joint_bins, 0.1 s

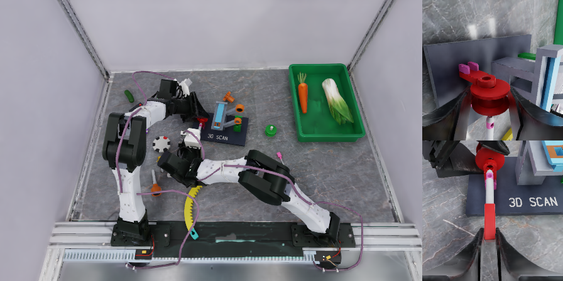R joints 69 137 95 -6 73 47, 327 123 54, 96 -17 -24, -18 -98 -1, 12. L joints -10 121 81 -11 38 -26, 448 100 59, 37 -70 -61, -13 -69 71, 43. Camera -149 24 948, 48 4 -88, 1 -100 -4

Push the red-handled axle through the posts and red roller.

128 128 128 128 128 128 20 128 128 128 128 128 128 90
